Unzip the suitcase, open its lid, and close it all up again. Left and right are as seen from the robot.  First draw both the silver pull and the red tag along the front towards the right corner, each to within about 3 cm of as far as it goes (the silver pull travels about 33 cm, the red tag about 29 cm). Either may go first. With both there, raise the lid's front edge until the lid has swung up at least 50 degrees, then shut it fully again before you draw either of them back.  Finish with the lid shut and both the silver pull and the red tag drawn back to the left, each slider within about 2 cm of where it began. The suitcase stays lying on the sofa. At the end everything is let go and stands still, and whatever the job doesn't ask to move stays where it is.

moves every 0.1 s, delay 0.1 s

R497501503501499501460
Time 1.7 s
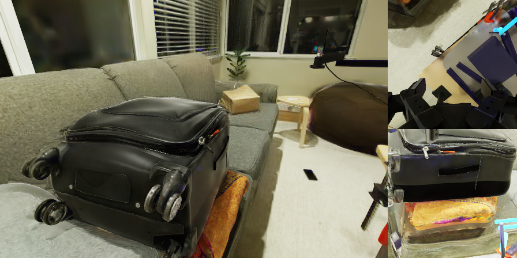C523 R598497290502600496594500535085

R494501506502498502460
R482505518504495505460
R472508526506493508460
R459515538509490511472
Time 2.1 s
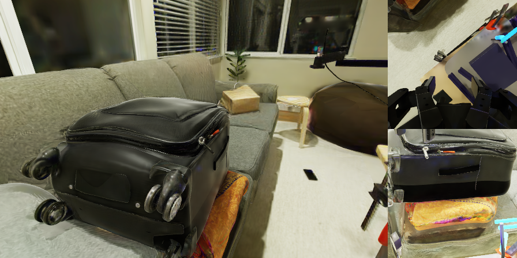C523 R590498298494600503591504541038

R454518544511489513484
R450524548511487514500
R450526548511487514500
R450531547511487514500
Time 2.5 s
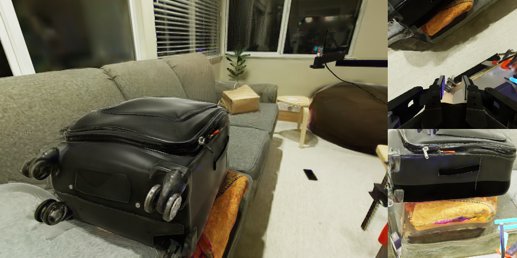C523 R574504313477596514583512555028

R450533548512488514500
R450537547512487514500
R450539548511487514500
R451544547511487514500
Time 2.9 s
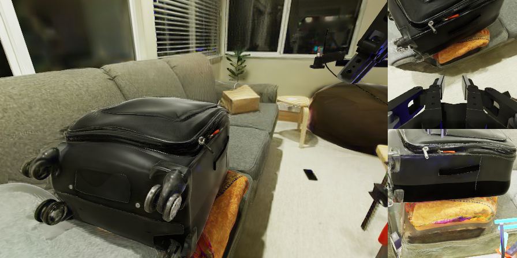C523 R555516331456587524570516570028

R451546547511488514500
R451550547512488514500
R450552547511487514500
R453551545511488513500
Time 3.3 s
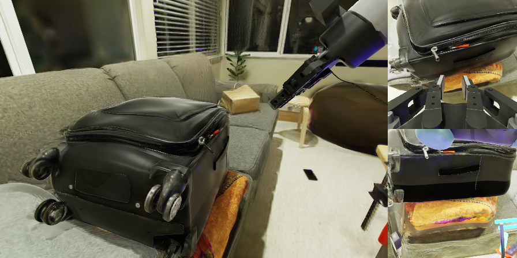C523 R536532349437573528555516582028

R457549542510489512500
R469538531507492509500
R478529522504494507500
R490514509502497503500
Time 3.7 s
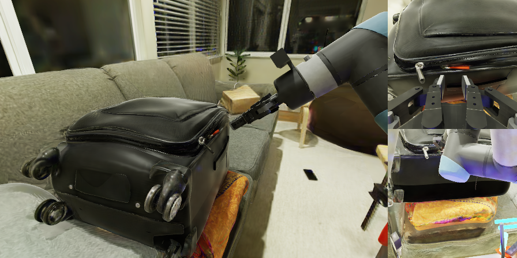C523 R523546361425561527543514589028

R496508504
R501503499
R501502499
R501503499
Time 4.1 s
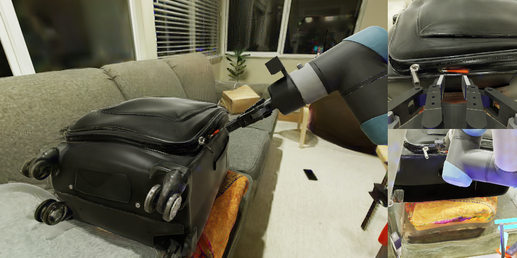C523 R522547363424560527542513590028

R501503499
R501502499
hold
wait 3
R495505503499500500540
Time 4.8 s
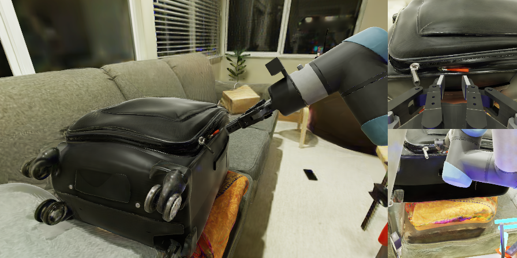C523 R522548362424560526542513590028

R490510505499500500540
R482516507499500500540
R479519507500500500530
R481516506500500500519
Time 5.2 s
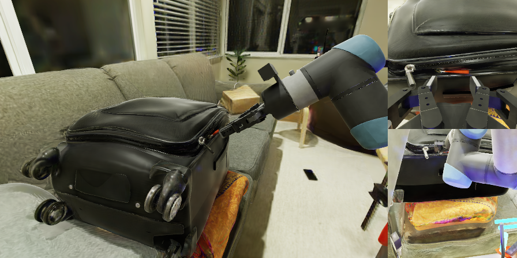C523 R517553365424560526542514590063

R486511505500500500507
R492504502
R496502501
hold
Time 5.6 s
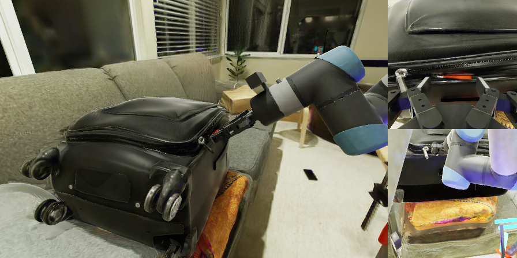C523 R514555366424560526542514590070

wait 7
R498500498
R497500496
R496500495
R496500495
R497500496
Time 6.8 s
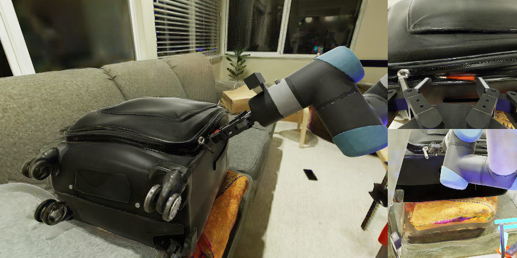C523 R512556365425560526542514590070

R498500496
R499499497
R499499497
R501498496499498501500
R503496495498497501500
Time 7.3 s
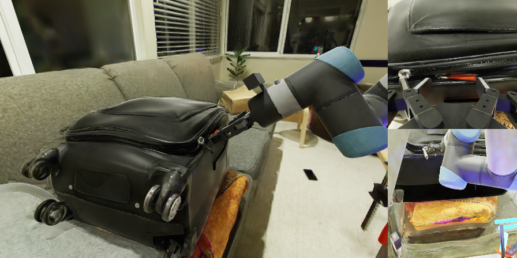C523 R512556364424560525541515590070

R508490493495491504500
R512485492492487506500
R514482490491484508500
R512482490491486507500
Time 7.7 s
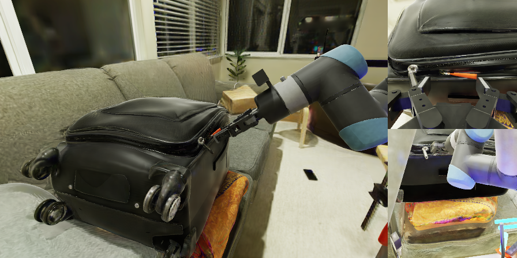C523 R516553362419557510528524593070

R511482488492487506500
R510481487493488506500
R510482491496492504500
R510484496498496502500
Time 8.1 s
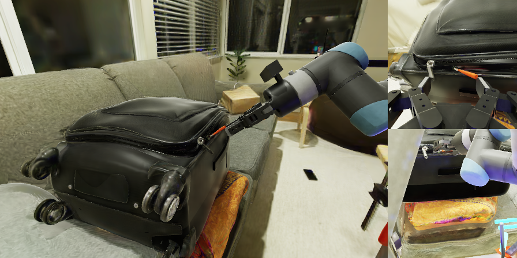C523 R520548358415552492513535593070

R505490505
R501495510
R496498511
R495500508
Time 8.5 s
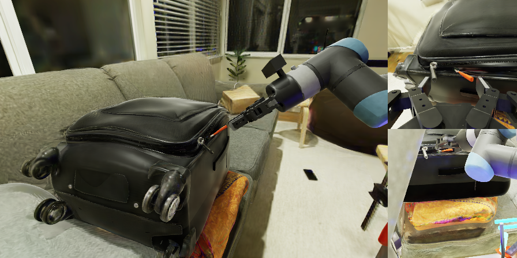C523 R520546361415552492512535593070

R493502503
R492504500
R494503499500500501482
R497501499500500501482
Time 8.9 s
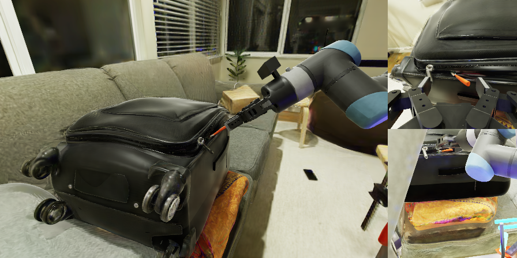C523 R518548361415552492512535593070

R499499500500500500482
hold
hold
R500497499
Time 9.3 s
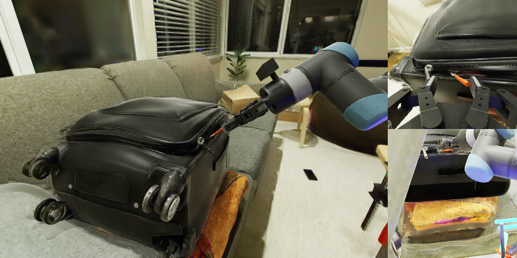C523 R518548362415552492512535593052

R500497499
R500498499
hold
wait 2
R500499500500500500460
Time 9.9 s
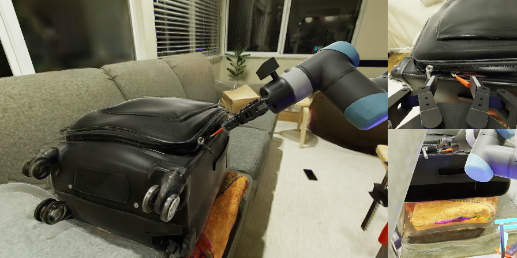C523 R518547361415552492512535593052

R500500500500500500460
R500500500500500500460
R500500500500500500463
R500500500500500500477
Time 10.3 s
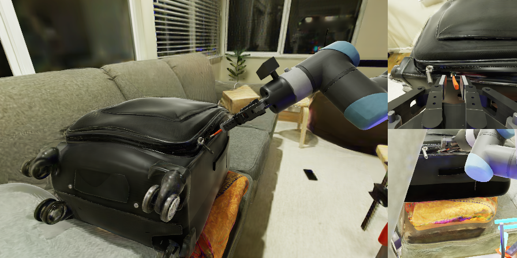C523 R518547361415552492512535593011

R500500500500500500489
R500500500500500500494
R500500500500500500494
R500502500500500500494
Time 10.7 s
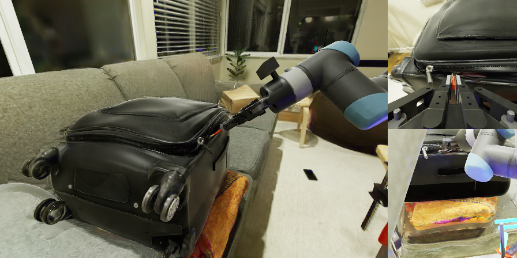C523 R518547361415551492512535593007

R500504500
R501504502
R502505504
R504507511501503499494
R506508518503505498494
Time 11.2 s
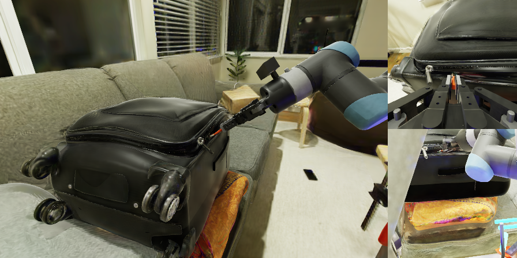C523 R518548362415551493512534593007

R509508524507512495494
R510508525510516493494
R509508525513522490494
R508508523514524489494
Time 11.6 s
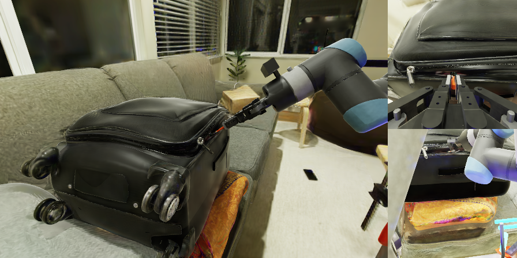C523 R521549371419557514531521593007

R507509522514524489494
R506510522513522490494
R507511525510518492494
R508511528508514493494
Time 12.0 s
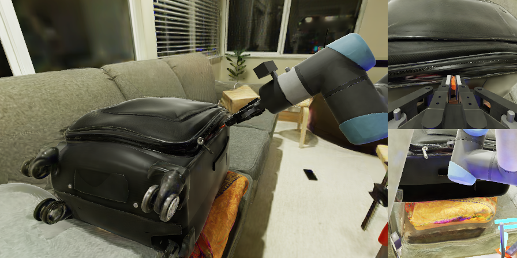C523 R523551379435561546558500582007

R509511530504507496494
R511511532501502498494
R512512533
R512512534
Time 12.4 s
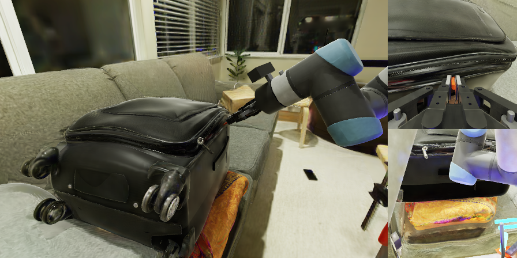C523 R527554392440561551562495578007

R512512534
R512512534
R512512534
R512512534
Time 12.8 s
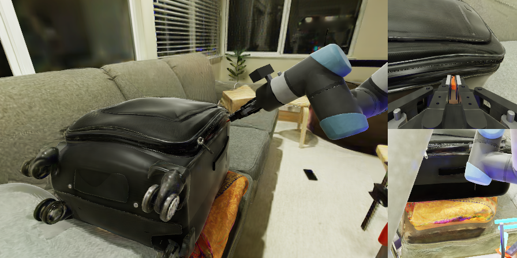C523 R531556402440561551562495578007

R512511533
R512511533
R512511532
R511510531
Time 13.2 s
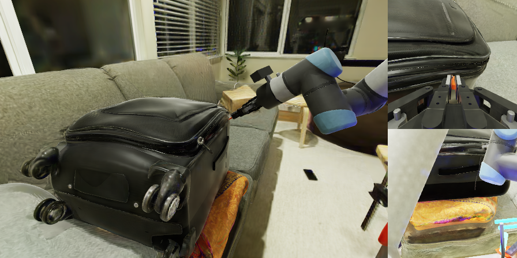C523 R535559415440561551562495578007

R509509523
R507508517
R504506509
R503505505
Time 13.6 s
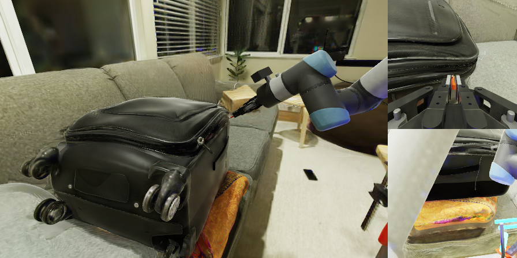C523 R536560420440561551562495578007

R502504502
R502504502
R502504502
R502504502
R501504501
R501503501
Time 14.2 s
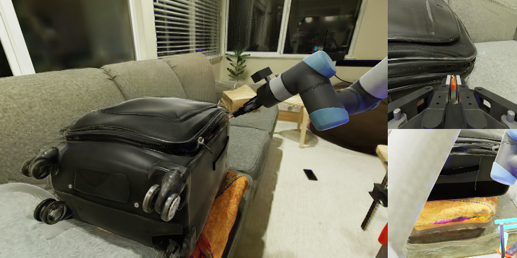C523 R537560421440561551562495578007

R501503500
R501503500
R501503500
R500503500
R500503499
R500503499
R500502499
R500503499
R500503499
R500502499499500500522
R500502498499500500522
R503500496499500500522
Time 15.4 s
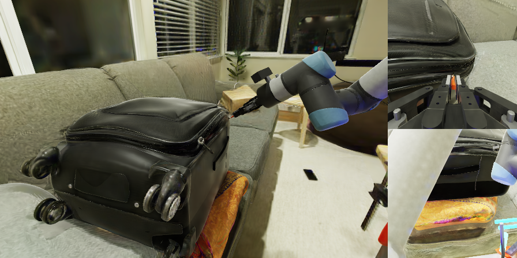C523 R537561421440562551562496578022

R505496495500500500512
R510488490
R513481487
R511477477501498500500
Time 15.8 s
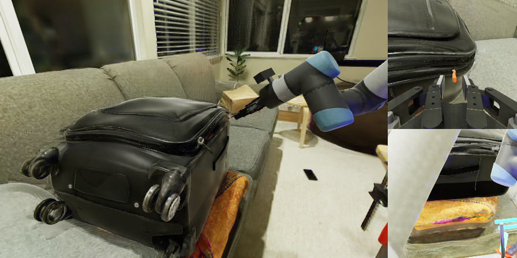C523 R540559417440562551562496578028

R506476470501497500500
R496476453501494499500
R490475440501492499500
R482476428502490498500
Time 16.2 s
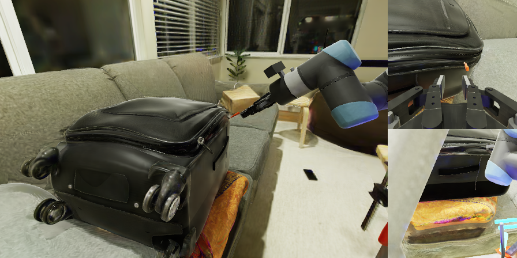C523 R541554402439564547557496582028

R480477424502489499500
R475481424502488498500
R472483426501488498500
R467488429502489498500
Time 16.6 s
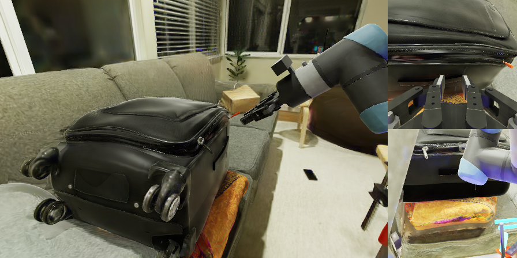C523 R533549375435565538545493589028

R465492429502489499500
R464496436502490499500
R465498442501490498500
R472498458501493499500
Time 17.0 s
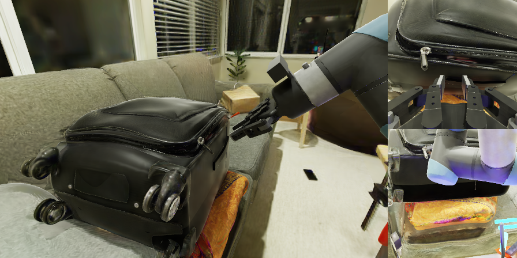C523 R520549351432567530533492594028

R479497471501495499500
R489495487
R494496495
R498495500
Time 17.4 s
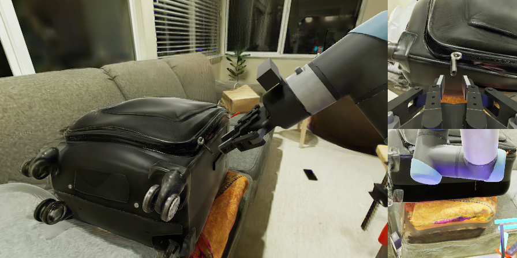C523 R516550344432568527529491595028

R498495500
R499495500
R499495500
R499496500
R499497500
R499498500
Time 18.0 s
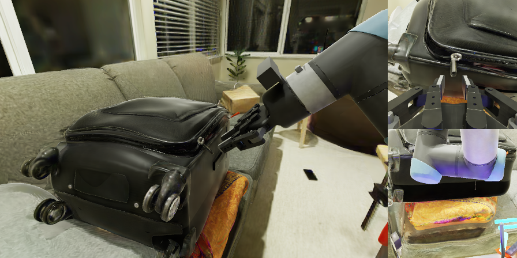C523 R515549344431567527529491595028

R499498500
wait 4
R497503502
R493507503
R487514506
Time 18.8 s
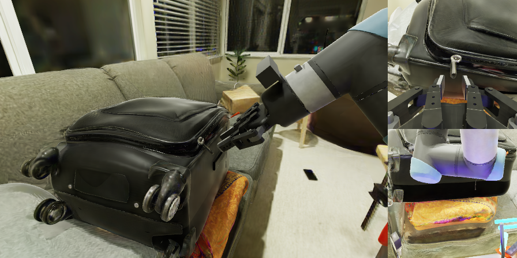C523 R514549344431567528529490595028

R484519506
R486518506
R490515504
R496509502
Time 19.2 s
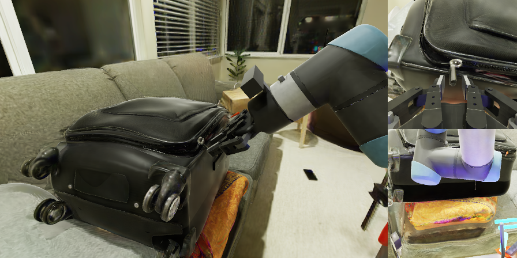C523 R509553347431567528529490595028

R498507500
R501505499
R501505499
R501505499
R501505499
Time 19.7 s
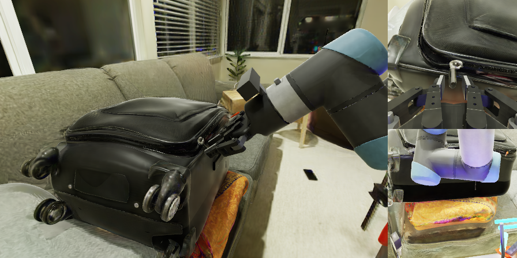C523 R508554346431567528529490595028

R501504500
R501502500
hold
R500501500500499501472
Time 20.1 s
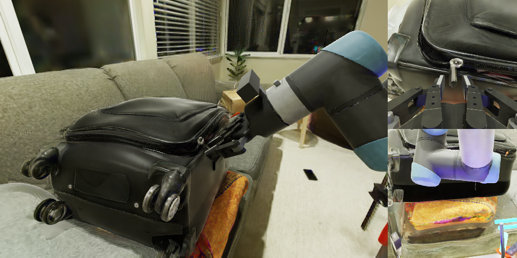C523 R509555346431567528529490595028

R500501500500499501472
R500501500500500500472
R501500500500500499486
R501500500500500500486
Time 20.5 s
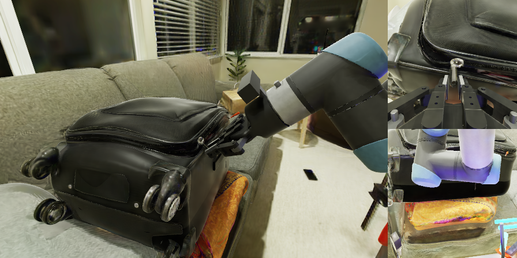C523 R509555346431567527528490595014

R500500500499500500486
hold
hold
hold
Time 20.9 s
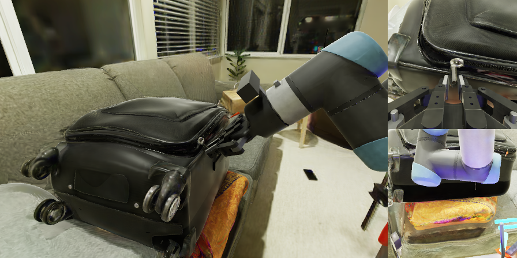C523 R509555346431567527528491595014

R501500502
R502500504
R505499512499501501490
R508498519498503501490
R512498527496505501490
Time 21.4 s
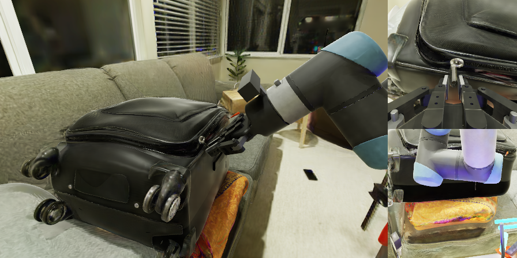C523 R510554349431567527530492595015

R513498531495506501490
R514498533493507501490
R514499533492508500490
R515500533491508499490
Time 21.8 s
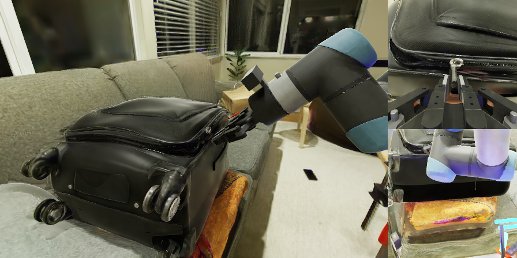C523 R514553360432568527537500593015

R514501533492508499490
R514501533492508499490
R514502532493508499490
R514503533494506499490
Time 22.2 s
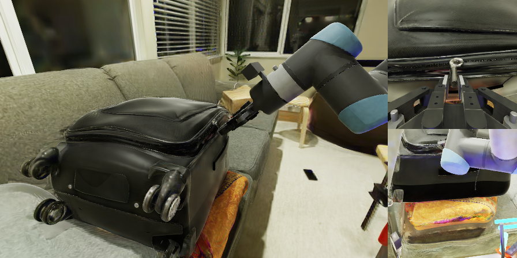C523 R519553372436572527546508588015

R513504534495505500490
R513506535496504500490
R513506535498504501490
R513507534499503501490
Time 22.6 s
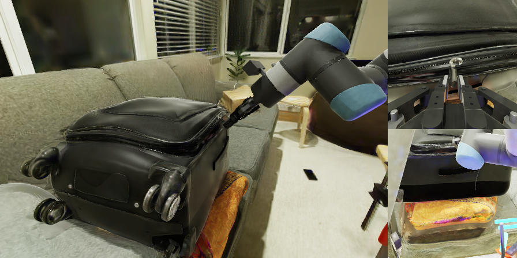C523 R524554384437573527551512585015

R513508534499503501490
R512509534499503500490
R512510534499503500490
R512510534499504500490
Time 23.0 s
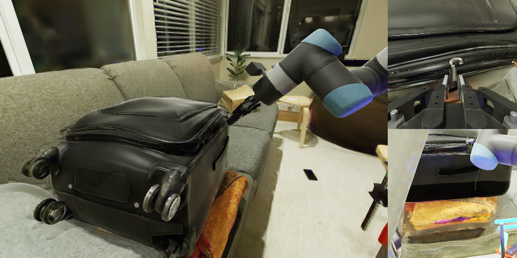C523 R528557397438573529555514583015

R512511533499504500490
R512512533500504500490
R512513534500504500490
R511513532500504499490
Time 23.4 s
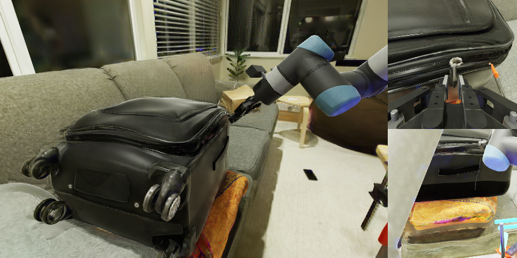C523 R532560408439573532558514580014

R510512530500504499490
R507510522
R506508516501502500490
R503504508
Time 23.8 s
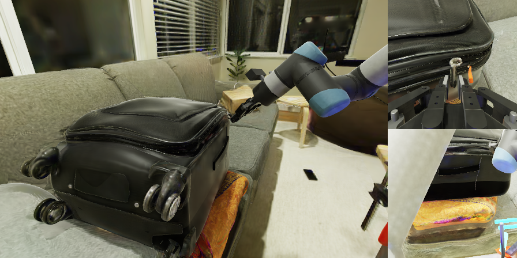C523 R534563416441573534561513578014

R502503504
R501502502
R501502502
R501502502
R501502502
hold
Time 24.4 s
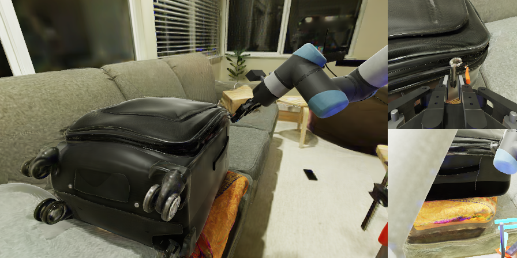C523 R535564417441573535561513578014

hold
hold
hold
R500500499500500500514
R500500499500500500510
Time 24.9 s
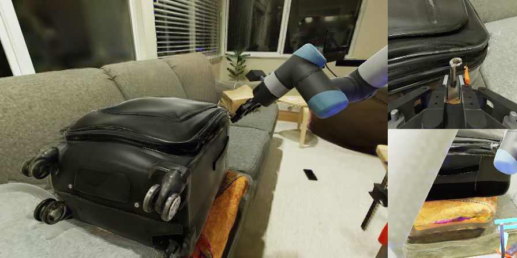C523 R535564417441573535562513578017

R503497498500500500510
R506493496
R510485492
R513477489500500501500
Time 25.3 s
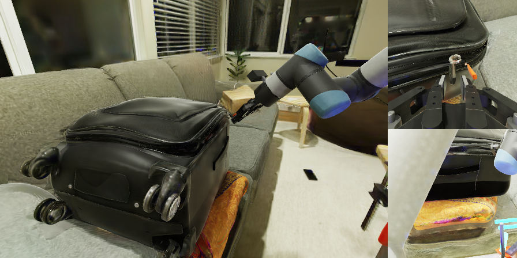C523 R537564416442574534562513578024

R507472479496505503500
R500472471493509505500
R487470453487516509536
R480468442483520511536
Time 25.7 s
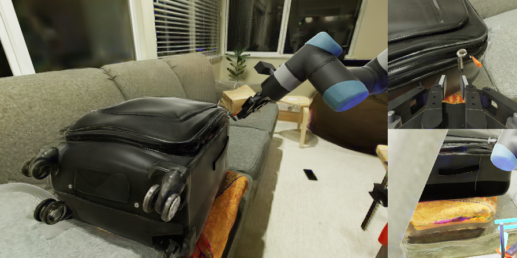C523 R538556406441574534568523569024

R471467431479524513536
R467468430478526514524
R461472429478527515513
R459475431478527515500
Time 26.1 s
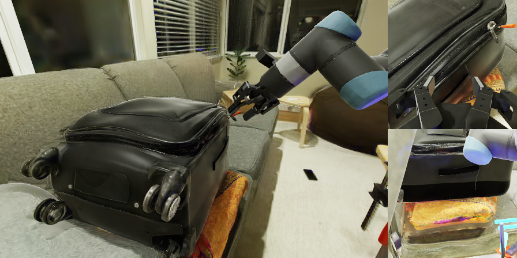C523 R527547381440573532580551533060

R455479433478526514500
R453482435478526514500
R451486441479524513500
R452489446481523513500
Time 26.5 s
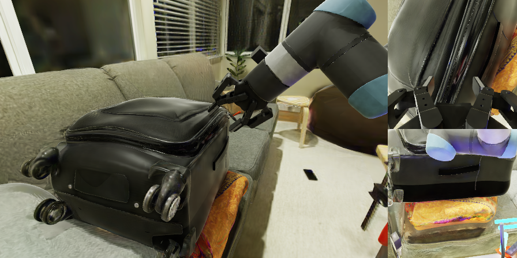C523 R509543355438572531572568485060

R462491461486517510500
R471495472490512507500
R486495488496505504500
R493496494
